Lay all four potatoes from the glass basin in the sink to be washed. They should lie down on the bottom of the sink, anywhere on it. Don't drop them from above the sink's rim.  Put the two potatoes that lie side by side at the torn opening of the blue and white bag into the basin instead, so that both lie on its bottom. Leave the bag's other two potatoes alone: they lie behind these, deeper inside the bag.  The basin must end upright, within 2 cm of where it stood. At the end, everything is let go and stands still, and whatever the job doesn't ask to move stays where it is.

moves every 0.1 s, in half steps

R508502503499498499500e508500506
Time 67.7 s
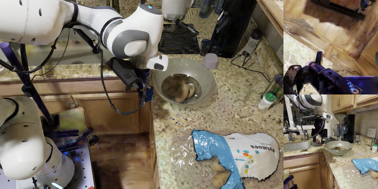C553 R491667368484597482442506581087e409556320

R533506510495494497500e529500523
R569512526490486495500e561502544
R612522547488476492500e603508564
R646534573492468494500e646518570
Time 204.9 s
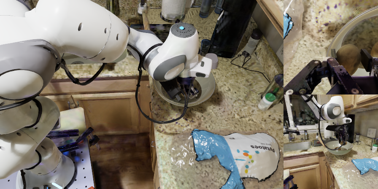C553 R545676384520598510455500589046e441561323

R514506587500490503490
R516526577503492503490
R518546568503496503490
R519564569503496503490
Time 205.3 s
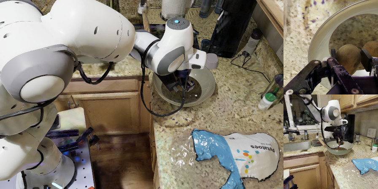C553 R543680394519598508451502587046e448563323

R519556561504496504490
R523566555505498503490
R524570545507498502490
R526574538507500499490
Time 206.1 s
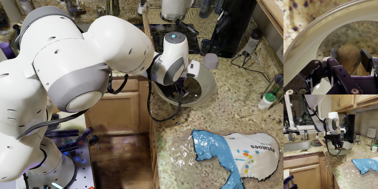C553 R541699400517598509451501587046e461571324

R525532528
R524530527
R524530527
R523528525
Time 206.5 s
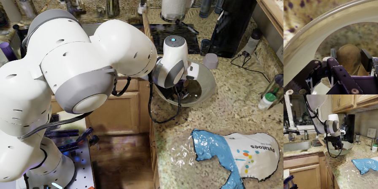C553 R541702401517598509450500587046e463573325

R523526525
R523526525
R524522524
R523518522
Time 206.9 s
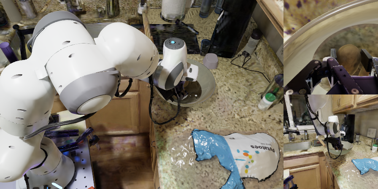C553 R541705401517598509450500587046e465575326

R524512521
R523508520
R523508520
R523506520
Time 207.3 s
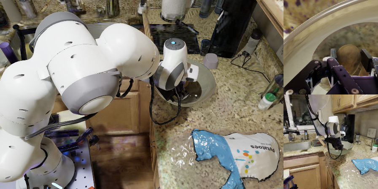C553 R542705402517598510450500587046e466575326

R519508518
R512508513
R507506507
hold
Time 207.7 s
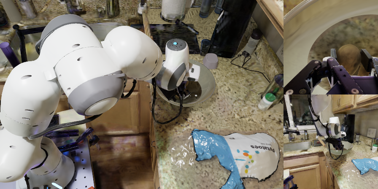C553 R544707404517598511450499587046e468577327

hold
R499496499
R497496497
R497496497
R497496497
R497496497
R497496497
R497496497
R497496497
R497496497
R497496497
R497496497
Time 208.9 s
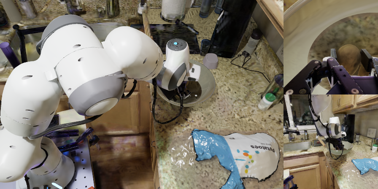C553 R545706404518598511450499587046e468577327

R496498496
R495500497
R495502497
R495502497
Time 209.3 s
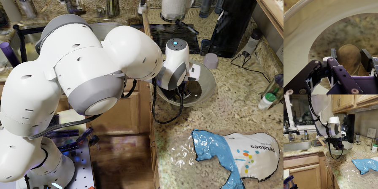C553 R545706404518598511450499587046e468577327

R496500498
hold
R499478499500502500520
R499458499500502500520
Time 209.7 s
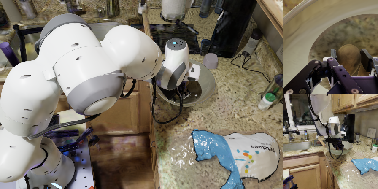C553 R545705404518598511450499587049e467576326

R492418497500502500520
R479388492500502503513
R460368482
R443362473496498504500
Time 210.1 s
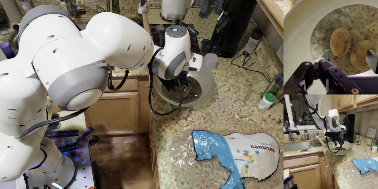C553 R543690405519597513452498588066e458570325

R428366465494496503500
R419372460494496503500
R437414463494496503500
R458452468494496500500
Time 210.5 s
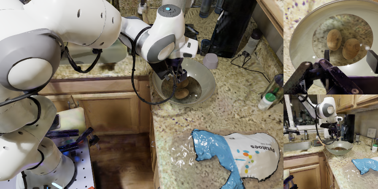C553 R534672402519598511452499588066e439560327

R478482479
R491500490
R497502497503496506500
R503500503505496506500
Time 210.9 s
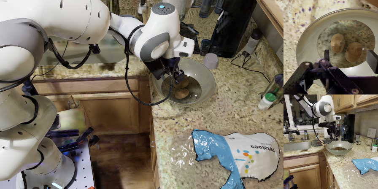C553 R532671399520598509452502588066e433559329

R504498507504496504500
R501498510
R501498513
R501496513
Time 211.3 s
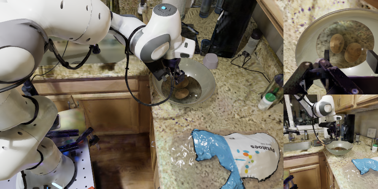C553 R532671399519598510450500587066e433559329

R502496509
R504498504
hold
hold
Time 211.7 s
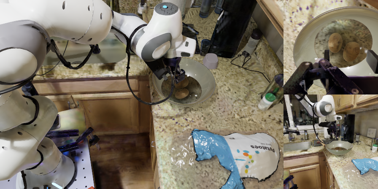C553 R532671400518598511450499587066e434559329

hold
hold
hold
hold
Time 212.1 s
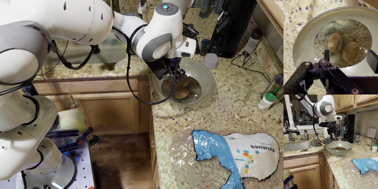C553 R532671401517598511450499587066e434559329

hold
hold
hold
hold
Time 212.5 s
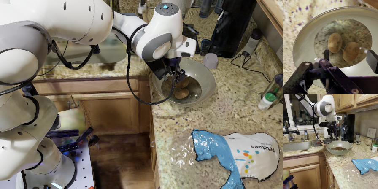C553 R532671401517598511450499587066e434559329

hold
hold
hold
hold
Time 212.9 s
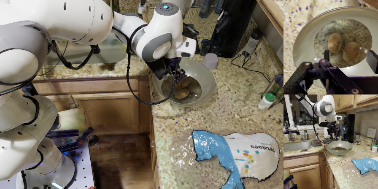C553 R532671400517598511450499587066e434559329

done
